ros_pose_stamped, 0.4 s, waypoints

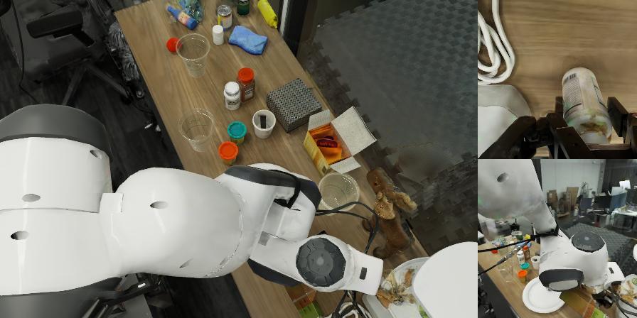R 630 -236 68, 34 0 -94, 0 100 0, 43. Camera 364 -270 948, 18 38 -91, 90 -43 0
pose: {position: {x: 0.6296, y: -0.2356, z: 0.0684}, orientation: {x: 0.000, y: 0.985, z: -0.002, w: 0.173}}
gripper: {position: 0.0426}

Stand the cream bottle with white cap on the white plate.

pose: {position: {x: 0.6220, y: -0.2314, z: 0.1021}, orientation: {x: 0.000, y: 0.986, z: 0.002, w: 0.164}}
gripper: {position: 0.0028}
